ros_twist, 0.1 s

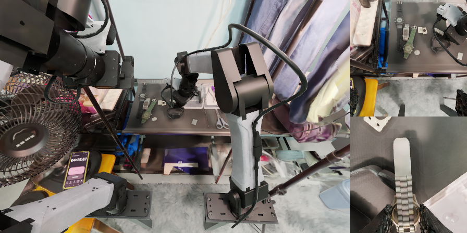R 413 -6 38, 14 18 -97, 77 -64 -1, 28. L 205 159 337, 62 -2 -78, -1 -100 1, 94. Camera -94 -5 573, 63 3 -78, 3 -100 -2

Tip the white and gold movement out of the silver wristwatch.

right_twist: {linear: {x: -0.076, y: -0.020, z: 0.001}, angular: {x: 0.02, y: -0.01, z: 0.69}}
right_gripper: {position: 0.021}
left_twist: {linear: {x: 0.000, y: 0.000, z: 0.000}, angular: {x: 0.00, y: 0.00, z: 0.00}}
left_gripper: {position: 0.094}
